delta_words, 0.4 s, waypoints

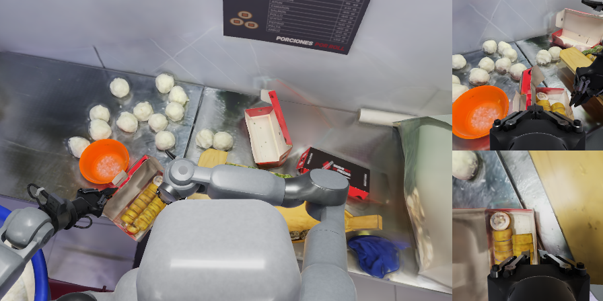R -195 1182 378, -28 95 10, 76 29 -58, 15. L -326 1074 388, 46 65 61, 80 0 -60, 0. Camera 1253, -1 90 43, 100 1 0

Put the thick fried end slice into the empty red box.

R left 17 up 13 away 38 tipaway 2 tipleft 2 open 33 L left 36 up 4 away 24 tipaway 0
